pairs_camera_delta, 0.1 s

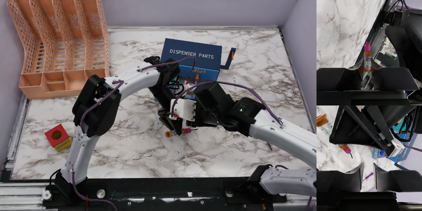R 147 26 875, -35 -2 94, 7 -100 1, 32. L 67 80 886, 59 78 20, 46 -12 -88, 21. Camera 917, 1 -50 -87

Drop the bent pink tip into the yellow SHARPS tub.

R: position x=-9 y=+22 z=-17 rotation rx=+12.6 ry=+0.2 rz=+0.6 grip=+1 | L: position x=+12 y=-3 z=-2 rotation rx=-0.2 ry=+5.4 rz=-1.2 grip=-20
